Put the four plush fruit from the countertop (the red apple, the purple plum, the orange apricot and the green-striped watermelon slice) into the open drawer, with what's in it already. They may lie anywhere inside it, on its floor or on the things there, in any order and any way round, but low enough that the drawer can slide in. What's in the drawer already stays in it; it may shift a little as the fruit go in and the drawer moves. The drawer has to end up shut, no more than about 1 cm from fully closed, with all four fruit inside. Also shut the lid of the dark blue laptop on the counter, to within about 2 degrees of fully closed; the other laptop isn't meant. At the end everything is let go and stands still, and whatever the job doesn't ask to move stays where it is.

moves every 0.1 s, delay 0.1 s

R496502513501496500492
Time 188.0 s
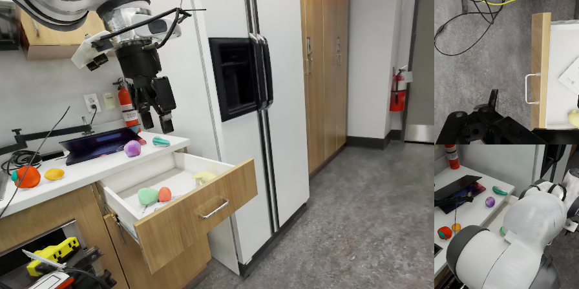C517 R467523360502600502434499575088e379421284

R492505526501491500492
R485509549502484500494
R480512567503479500500
R477514581504475500500
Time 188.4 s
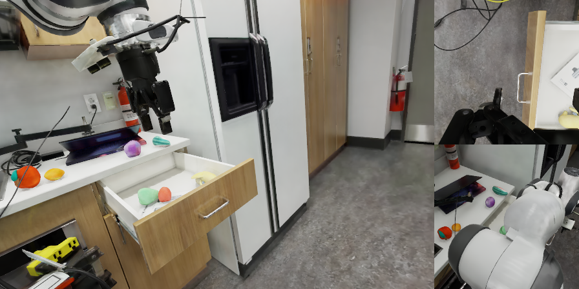C517 R463524370502600503425500567080e383420287

R476516588504472501500
R476517591504471501500
R477518592504471501500
R478518593505471501500
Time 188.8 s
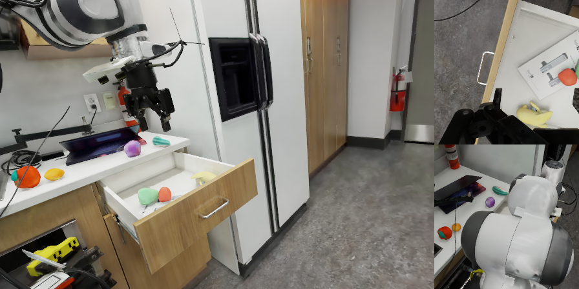C517 R454528394502600507410499543080e391419297

R478518593505471501500
R478518594504471502500
R477518594504471502500
R477518596504470501500
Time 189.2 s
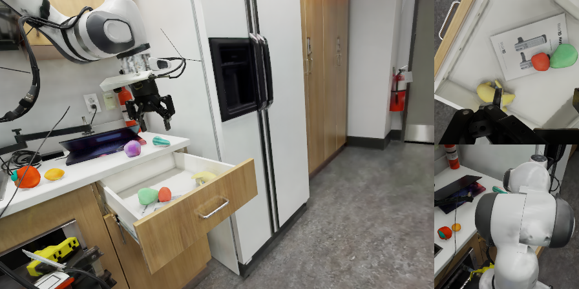C517 R446533419499599510401498515080e400421313

R477518597505470501500
R477518597505470501500
R478518597505470501500
R479518596505471500500
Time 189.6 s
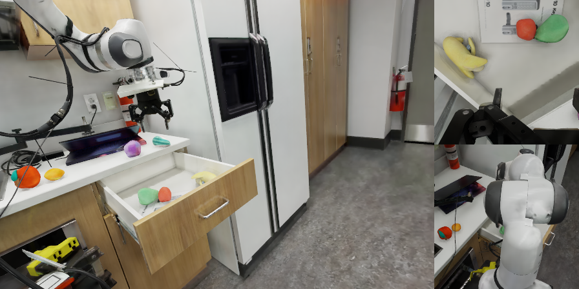C517 R437538446495599514401497485080e408428331

R479519595504471500500
R481518589503472499500
R482517583502473499500
R486514572501477499500
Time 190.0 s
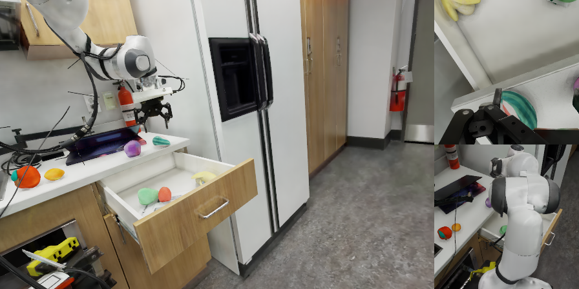C517 R430543471491598517409499458080e413440348

R489511563501480499500
R494507549501485499500
R497505538501488499500
R500502524500492499500
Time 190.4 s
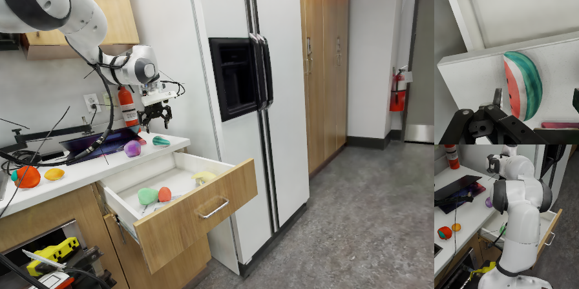C517 R426546486488598517417500444080e415452359

R502499514499495499500
R503498507499496499500
R502497503499497499500
R502497501
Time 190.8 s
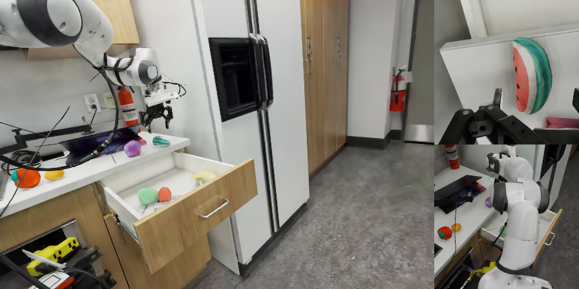C517 R426547489487598517419500442080e415456362

R501498500
hold
hold
hold
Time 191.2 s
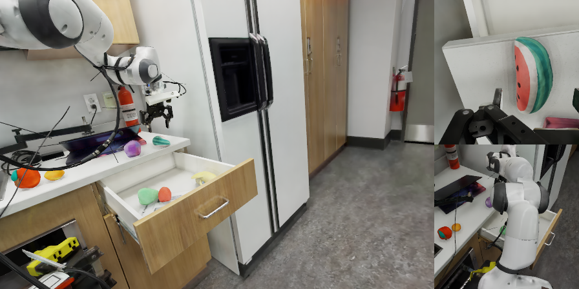C517 R426546489488598516420500440080e415457363

hold
hold
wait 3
R497504500500496500500
R495509501500492500500
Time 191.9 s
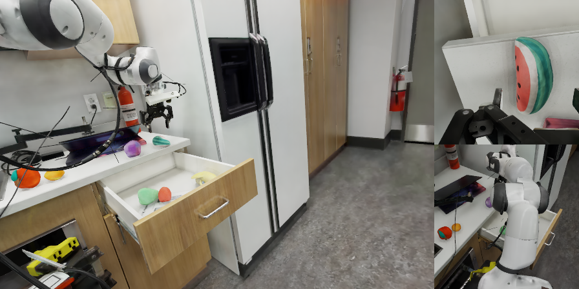C517 R426547489488598516421500439080e415458363

R492521503500492500500
R492530505500493501500
R493536507500496501500
R495537509
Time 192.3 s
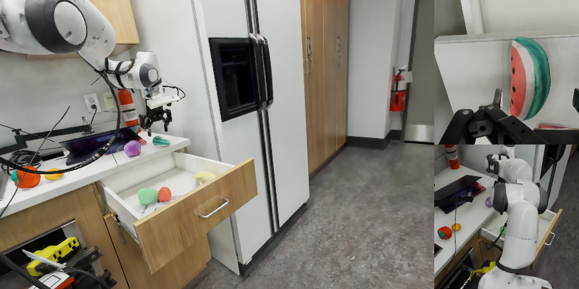C517 R423553489486598513425498433080e416461365

R497531511
R498524512503500499500
R499513511503500499460
R500505509503501499460
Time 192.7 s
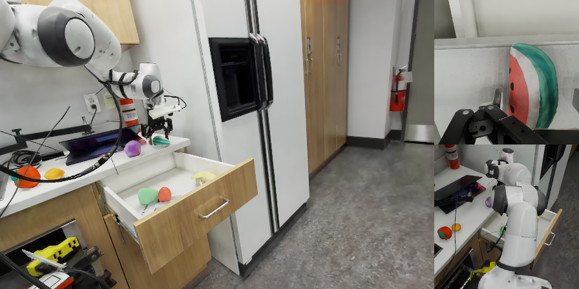C517 R422562490486598512426497432078e416465367

R501500508503501499460
R502499507503501499460
R502500506503501499460
R502501505503501499460
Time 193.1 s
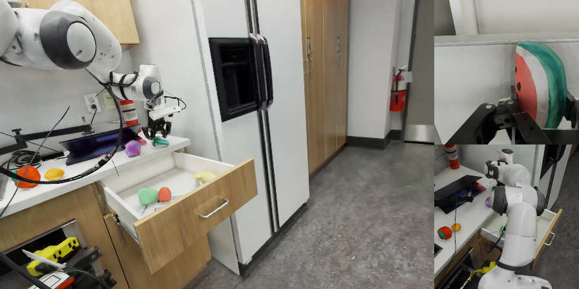C517 R422562491486598513426498432043e416466368

R501502503502501500462
R501502501501501500462
R501501499501501500462
R501501499
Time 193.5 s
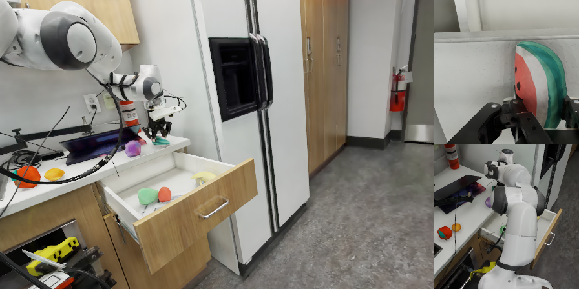C517 R422562492486598515426500433039e416466368

R500501498
R500501497
R500500497
R500500497
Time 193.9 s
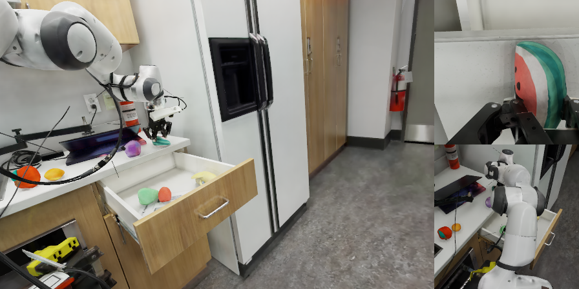C517 R422562493486598516426500433039e416466368

R500500497
R500499497
R500499497
R500499497
R499499497
R499499498
R499499498
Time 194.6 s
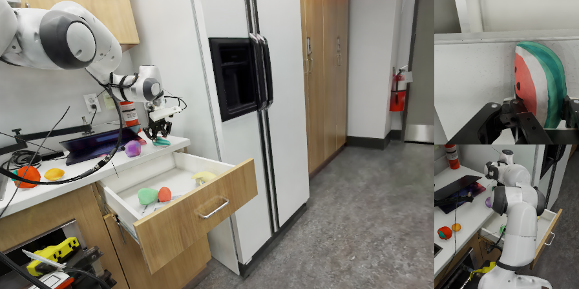C517 R423562492487598515426500433039e416466368

hold
hold
hold
hold
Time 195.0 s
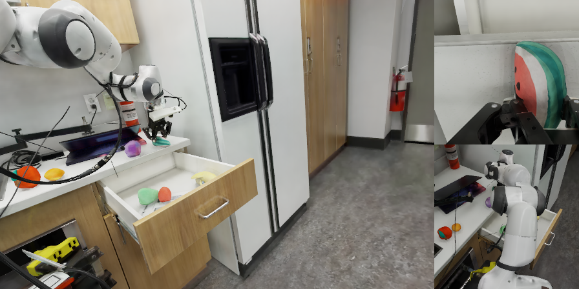C517 R422562491486598515425500433039e416465367

hold
R501487499499500500490
R503474497499501499490
R508452490497503498490
R512434483495505497490
R518430471494505497490
R521434463495505497490
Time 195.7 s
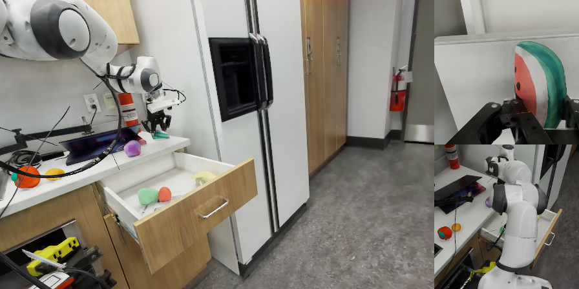C517 R425549489489598514423500436039e415459364

R526459449495505497490
R529482437494505497490
R530514430493505497490
R529536431494506497490
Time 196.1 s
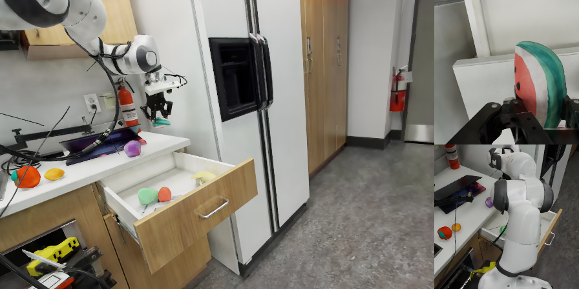C517 R434540475492599509419499441039e416448355

R522557444495506496490
R515570457495507496490
R508578474496507495490
R504581488496506495490
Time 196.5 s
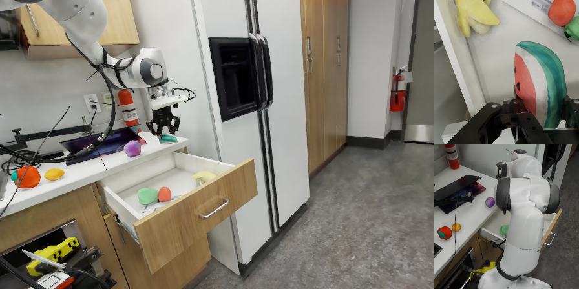C517 R441559457494600503415497448039e417445352

R502580501497504494490
R501578510498503494490
R501570515499501495490
R501563517500500496490
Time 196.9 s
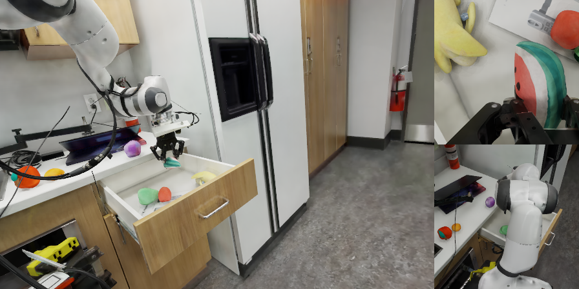C517 R441583453497600499412497453039e419452357

R503550520501499496490
R504540521502498497490
R504529522502498497490
R504522521502497497490
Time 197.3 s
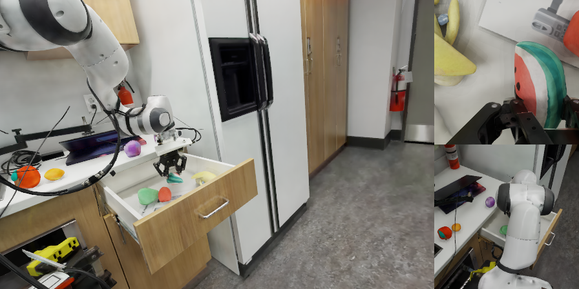C517 R440597452497600498411497454039e420459362

R504513521501497497540
R503508520501497496540
R503504519501497496540
R502503518501497497533
